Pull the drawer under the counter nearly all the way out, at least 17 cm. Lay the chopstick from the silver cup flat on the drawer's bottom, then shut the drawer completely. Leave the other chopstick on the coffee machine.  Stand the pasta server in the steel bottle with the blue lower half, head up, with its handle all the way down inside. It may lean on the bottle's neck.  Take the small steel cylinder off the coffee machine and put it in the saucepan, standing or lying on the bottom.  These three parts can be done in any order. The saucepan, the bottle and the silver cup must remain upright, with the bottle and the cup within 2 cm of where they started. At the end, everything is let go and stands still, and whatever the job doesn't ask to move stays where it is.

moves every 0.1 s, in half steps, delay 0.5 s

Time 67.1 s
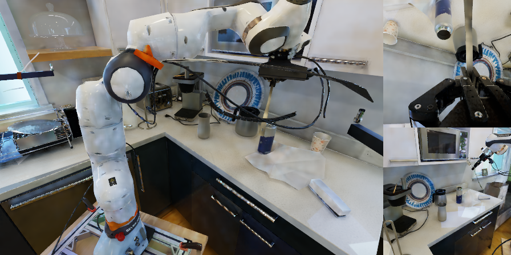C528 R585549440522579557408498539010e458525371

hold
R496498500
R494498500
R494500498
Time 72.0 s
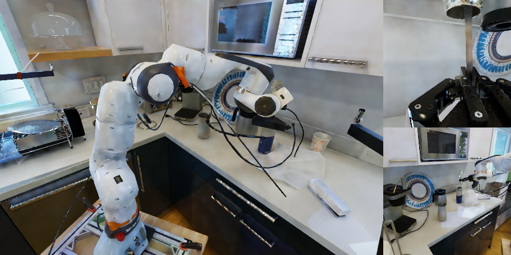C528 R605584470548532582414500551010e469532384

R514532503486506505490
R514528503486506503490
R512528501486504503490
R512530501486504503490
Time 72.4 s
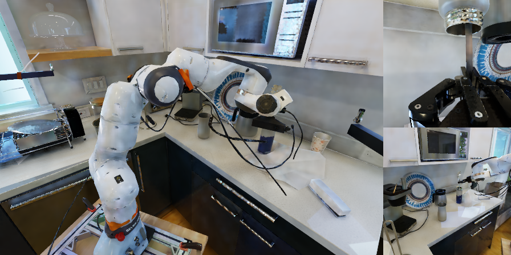C528 R607591473546539579414499551010e472535387

R512530503486506503490
R510524502488506503490
R510518500488506503490
R508514498490506500490
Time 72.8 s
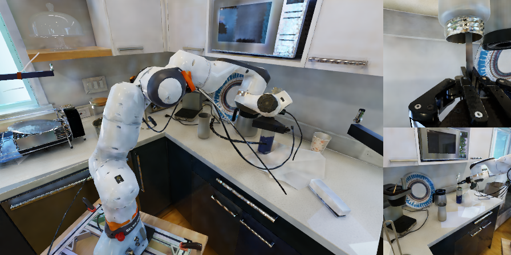C528 R608594474545543578414499551010e473536389

R508510496492506500490
R508510496492506498490
R508510496492506498490
R506510498492504500490
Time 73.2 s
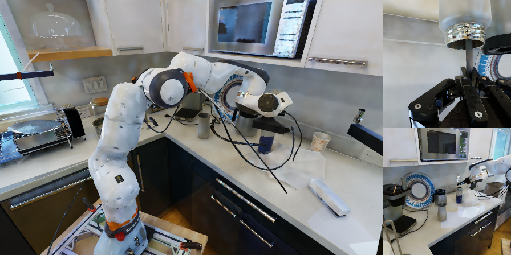C528 R608597475544546577414498551010e474537390

R502508500
R502504500
hold
hold
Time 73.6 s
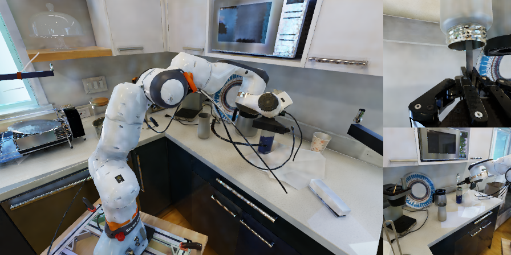C528 R609597474545547576414499552010e474538390

hold
hold
hold
hold
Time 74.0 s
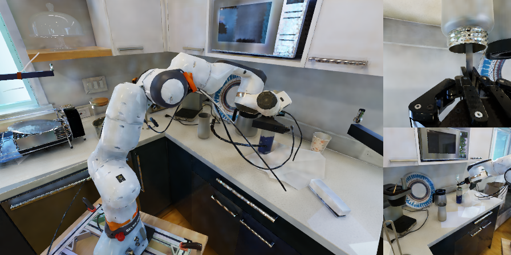C528 R609598475546549574415500553010e474538392

R498500502500500500540
R498498502500500500540
R498498500500500500540
R498500500500500500539
R496502500500500500530
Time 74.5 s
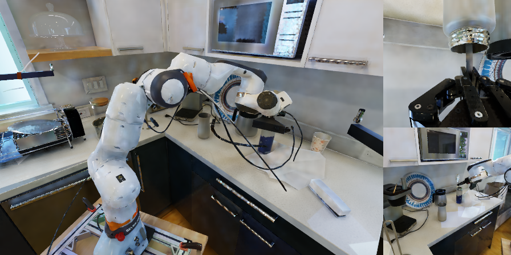C528 R609598474546549574415501553010e474538392

R496502500500500500521
R489500486500500500512
R481498475
R468490451
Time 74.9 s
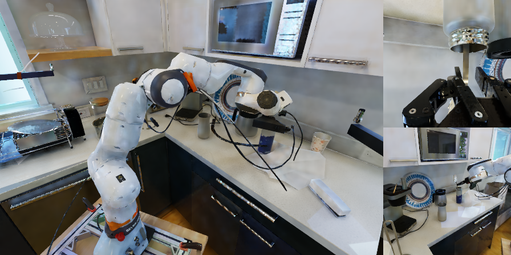C528 R609598474547549574415501553034e474538392

R453482430
R432470421502496500500
R416460420502494498500
R409458430502492500500
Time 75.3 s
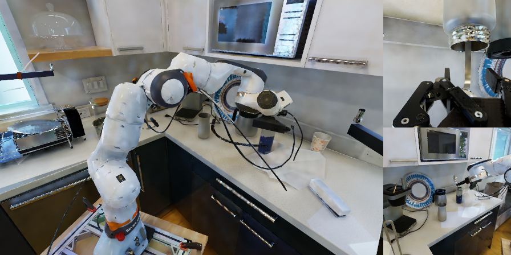C528 R609598474547549574415501553060e474538391

R382446460504484500500
R359436485504480500500
R342426509506474500500
R368444512504478500500
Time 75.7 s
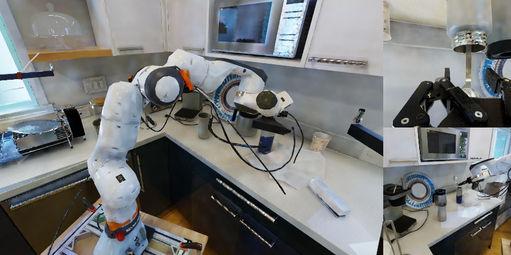C528 R607596467548549573416501554060e471534388

R367444520506478502500
R365444526506478504500
R353436535506476504500
R358438537506478504500
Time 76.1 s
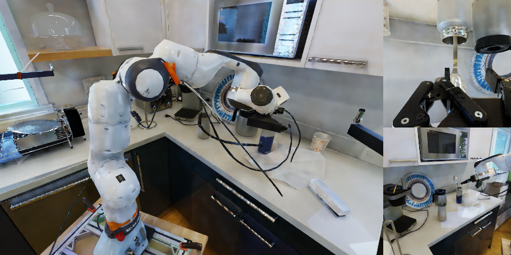C528 R596588462545548575414500551060e461528380

R367442534506480504500
R379452528506482504500
R411472516504486504500
R415478520502486504500
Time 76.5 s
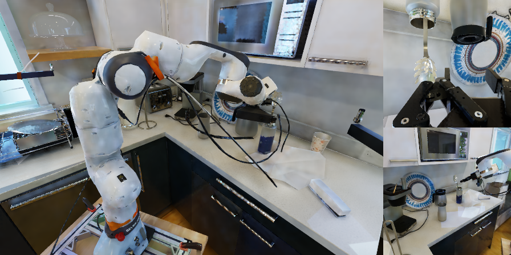C528 R580578467538546580410500543060e451523373

R415478526502486504500
R408474536504484502500
R421478530504488502500
R421480532504488502500
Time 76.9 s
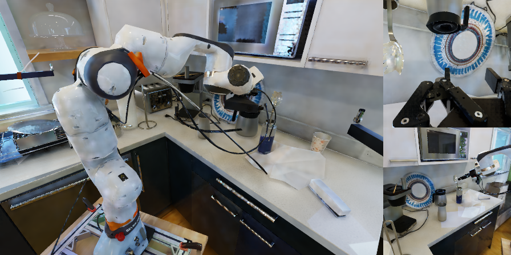C528 R564569474532544584407499536060e443521367

R422482536504488502500
R416480544504488502500
R429484533504490502500
R432486539504492500500
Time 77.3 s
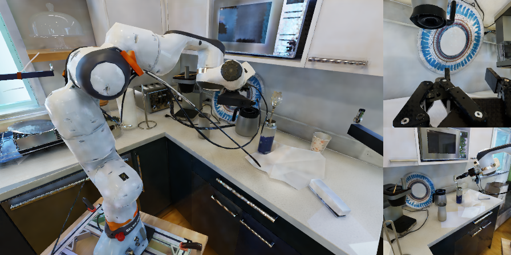C528 R554565480527543586405498531060e440521365

R434488543504494500500
R428488553504494500500
R442490543504494502500
R444488549506494502500
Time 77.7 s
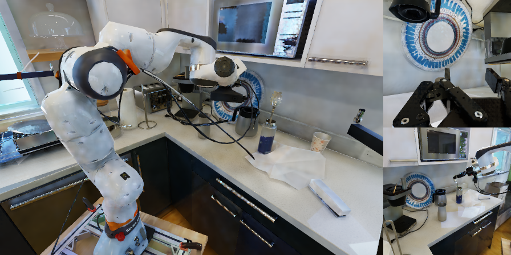C528 R544561487522542588403498525060e437521363

R446488553508494500500
R445486565508494500500
R457488556508496500500
R459492564506496498500
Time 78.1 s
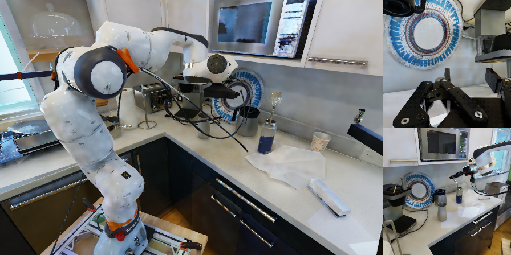C528 R535560495518541589402498520060e436521364

R461494570508496498500
R456494580508494498500
R467496568506496498500
R467496570506496496500
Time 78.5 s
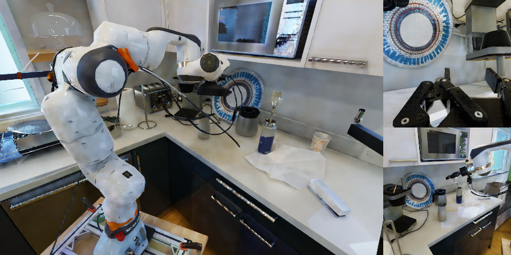C528 R526558502514540591401497517060e436521365

R465496572506496496500
R458494580508494498500
R467496568506494498500
R467496570508494498500
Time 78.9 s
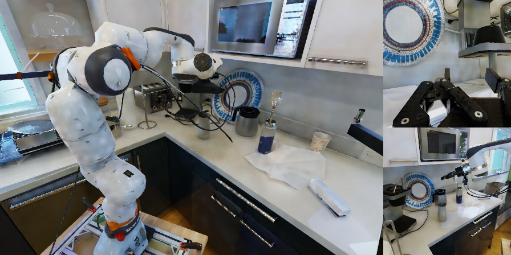C528 R519558511512538592401497514060e437521367

R465494574508496496500
R458494582508494496500
R465496570506496496500
R465496572506496496500
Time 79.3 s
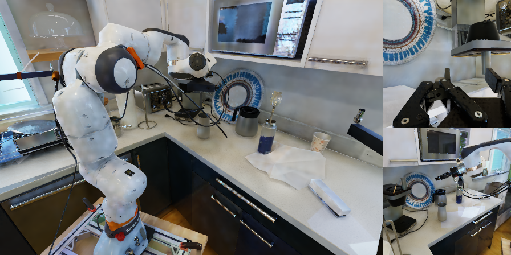C528 R512557521509537593401498511060e438522372

R466496576506496496500
R462494578508494498500
R473496561506496498500
R479496557506496498500
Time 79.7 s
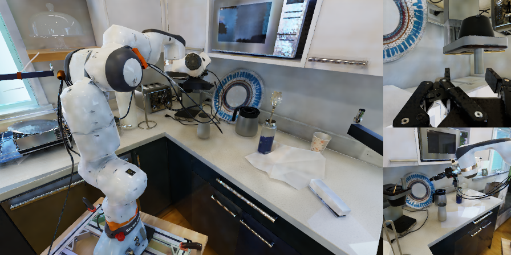C528 R505557530507535594400498508060e440522377

R482496549506498498500
R482496547506498498500
R482496543506498498500
R488498537506498498500
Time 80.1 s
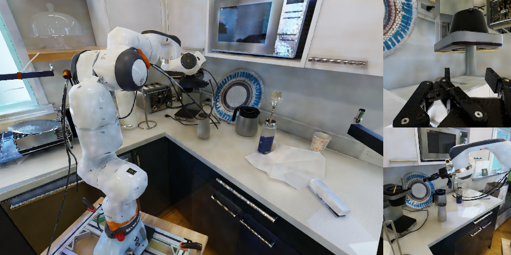C528 R498556540504533594400499505060e441524382

R491498530
R493498526
R493498524
R491498524
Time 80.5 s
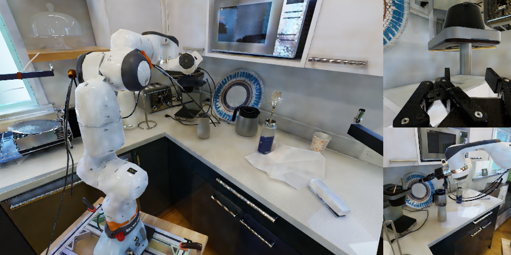C528 R494556546502532595400499503060e442525387

R491500524504498496500
R493500522
R499502516
R503502512
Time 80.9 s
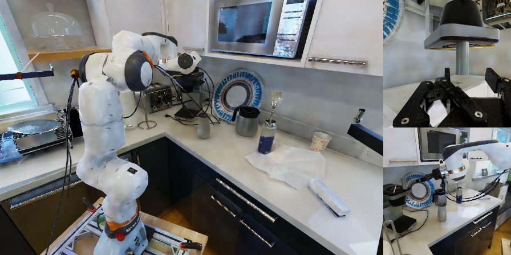C528 R492555550501531595400499502060e443526389

R502502510
R502500508
R502500506
R502500506
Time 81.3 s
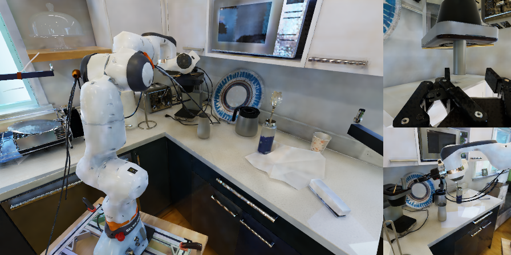C528 R491555552501531595400500501060e443527391

R500500504
hold
hold
hold
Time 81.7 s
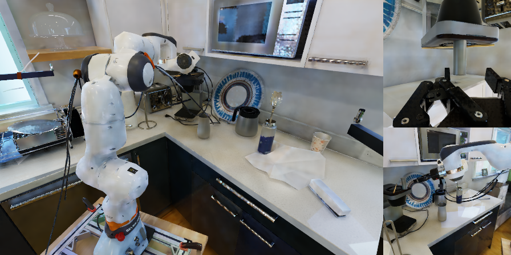C528 R491555553501530595400500501060e443527391

hold
hold
R501504512
R499508526
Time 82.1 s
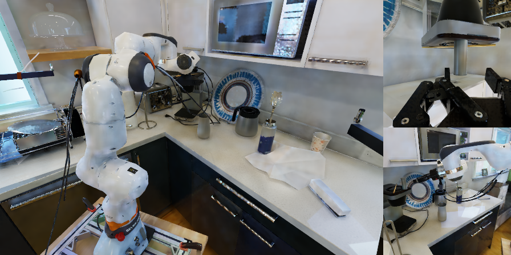C528 R491555553501530596400501501060e443527392

R500514550
R501518568
R504522580
R506522582
R508518576
R507512566
R507508554
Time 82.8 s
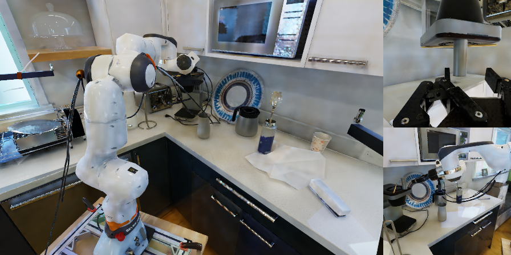C528 R490556556501529596400501501060e444529395

R506504544
R508502536
R507502526
R507502522
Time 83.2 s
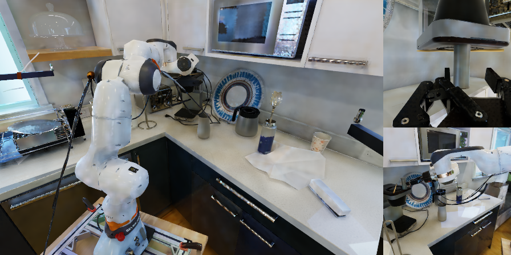C528 R490560566501529596400501500060e446533404

R507504522
R505504522
R505504522
R505504516
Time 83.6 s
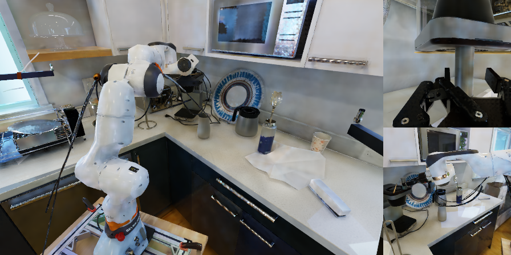C528 R490561572501529596400501500060e448537409

R504502510
R506502506
R506500504
R506500502
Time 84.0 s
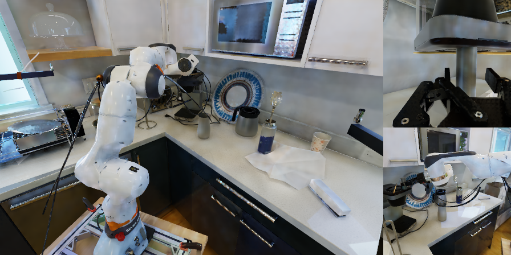C528 R490561575501529596400501500060e448539411

R504500502
hold
hold
hold
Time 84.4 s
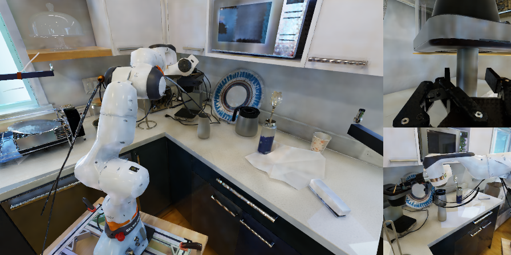C528 R490562576501528596400501501060e448540413

hold
hold
hold
R498500500500500502460
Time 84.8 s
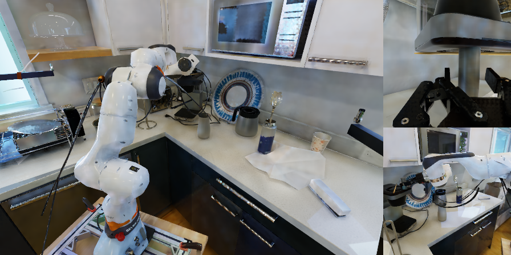C528 R491562577501529596400501501060e448541413

R498500500500500502460
R498500500500500500460
R498500500500500500460
R500500498500500500463
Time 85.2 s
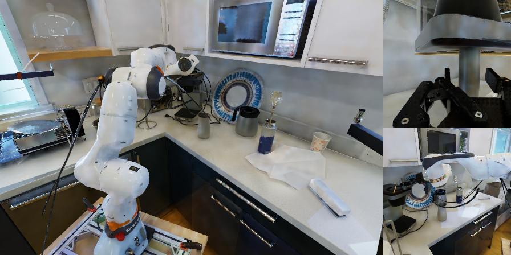C528 R491562577502530596400501501060e448541413

R500498498500500500467
R500486492500500500468
R499474486500500500468
R493456472498500500490
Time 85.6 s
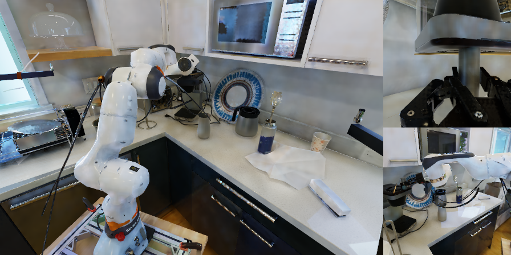C528 R491562577502529596400500502035e448541413

R484438457496500502490
R459450438488498503490
R436470421480498505490
R430494417476500507490
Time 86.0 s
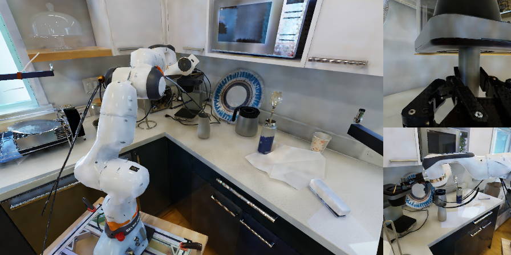C528 R491562577502530596400501502032e448540413

R424514412472500507490
R422528408470500507490
R419534404468500508490
R440530417474500507490
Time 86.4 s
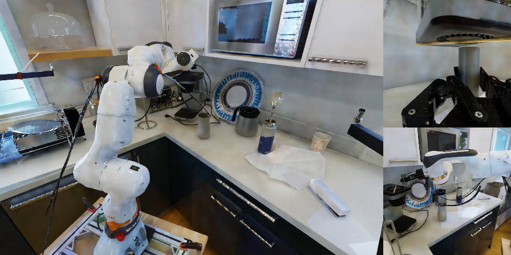C528 R490554575503531595400501502032e446538410

R438528415476502509490
R436528413474502509490
R428530407472502507490
R440522421478500507490
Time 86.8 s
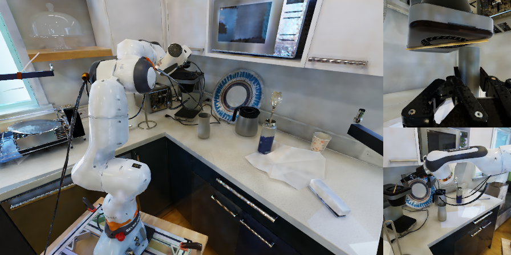C528 R479554567502542591400500503032e441532403

R436520419478500507490
R434522415476500507490
R426524411472502507490
R440518425478502505490
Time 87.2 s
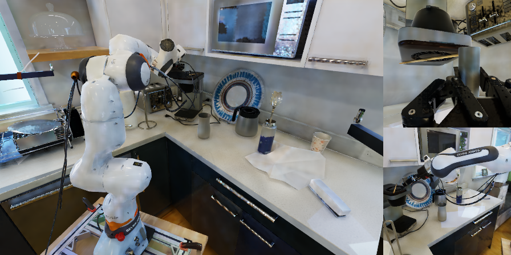C528 R470557560502552585400497504032e439528395

R436518423478502505490
R432520421476500507490
R422524416474500507490
R437516429480500505490
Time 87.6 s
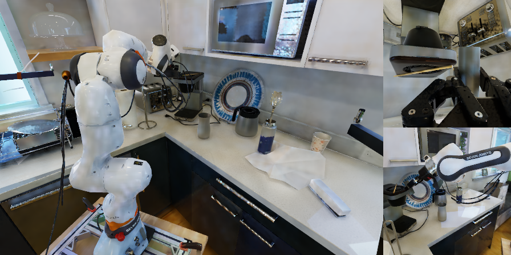C528 R461560552502561579400495505032e437525388

R433516429480502505490
R428520427478502505490
R418526424474504505490
R435518437480502505490
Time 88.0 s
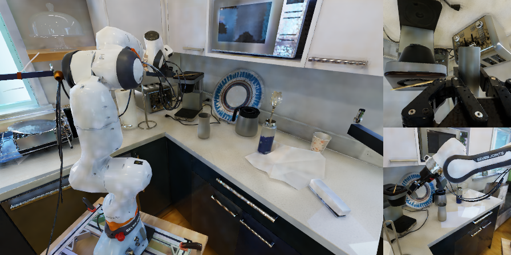C528 R453563545501570572400494508032e436524383

R431518437480502505490
R429522437478504505490
R421528432474506505490
R433518443480504505490
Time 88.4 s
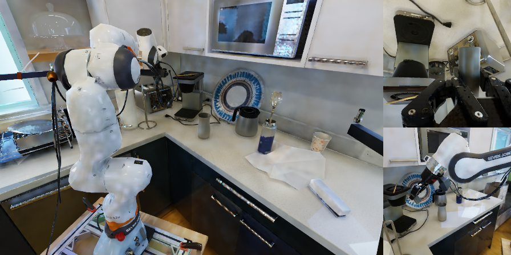C528 R444566538500577564401492510032e435523379

R431518447480506505490
R429520447478506505490
R419524446476508505490
R434514457482506503490
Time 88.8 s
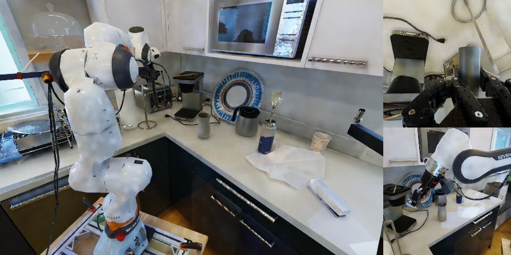C528 R434570532499583555401490513032e434522377

R430516463480508503490
R426520465478508505490
R416528466474510505490
R431520477480508505490
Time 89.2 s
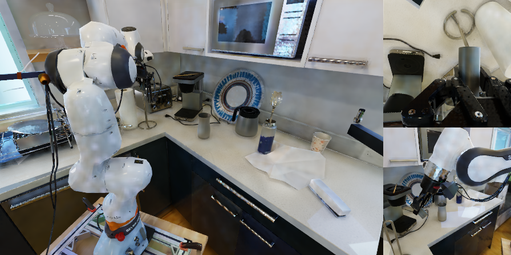C528 R424574526499589546402489518032e433522376

R427524481480508505490
R423526482480510505490
R413532478476512505490
R427524483482510503490
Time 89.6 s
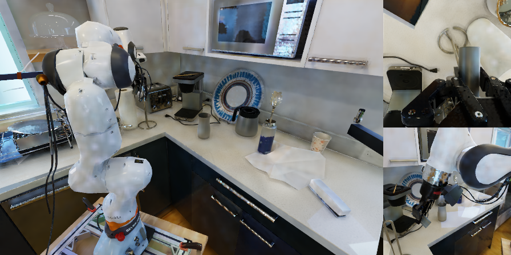C528 R414578520498593537404489524032e432522377

R425526486480510503490
R423528486478512505490
R413532484476514505490
R427524489482510505490
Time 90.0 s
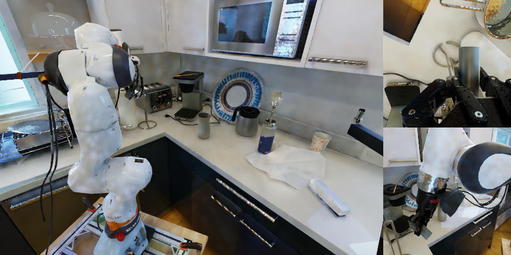C528 R404582517498596528405489530032e430523381

R422526492480512505490
R420528492480514507490
R410532492476518507490
R424524494480512507490
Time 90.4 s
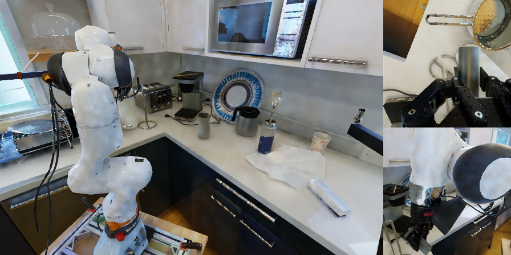C528 R394587515498598519408491538032e428525386

R418526496480514507490
R416528496480514509490
R412528496478516509490
R426520496482512509490
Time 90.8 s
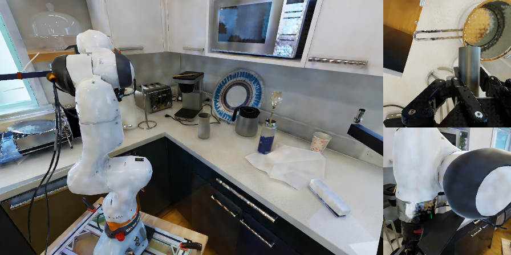C528 R384593514497599510411493546032e425527393

R432516495482510511490
R438512493484510511490
R441508491484508511490
R443506491486506509490
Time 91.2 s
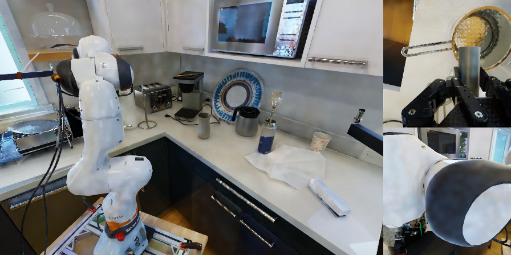C528 R375598514497600503416496554032e422531400

R449502488488504509490
R453500488488504509490
R457498488488504509490
R459498486488504509490
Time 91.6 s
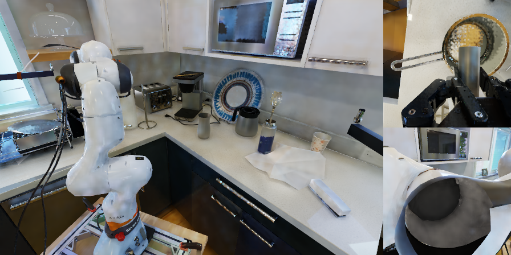C528 R367603515496600497420498560032e419536407

R459498488488502511490
R459498486490502510490
R465496486490502508490
R469494485492500508490
